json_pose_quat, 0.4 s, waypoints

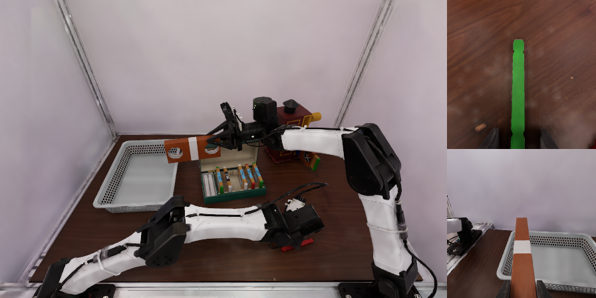R 362 48 262, -18 98 -7, 98 18 -1, 21. L 198 -206 14, 53 -36 -76, -56 -83 0, 37. Camera -176 10 659, 77 0 -63, 0 -100 0
{"right": {"position": [0.362, 0.048, 0.262], "rotation": [0.526, -0.472, -0.559, -0.434], "gripper": 0.021}, "left": {"position": [0.198, -0.206, 0.014], "rotation": [0.100, 0.897, -0.278, 0.328], "gripper": 0.037}}

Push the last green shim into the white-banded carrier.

{"right": {"position": [0.361, 0.048, 0.263], "rotation": [0.524, -0.472, -0.559, -0.436], "gripper": 0.000}, "left": {"position": [0.196, -0.207, 0.011], "rotation": [0.104, 0.897, -0.279, 0.326], "gripper": 0.032}}
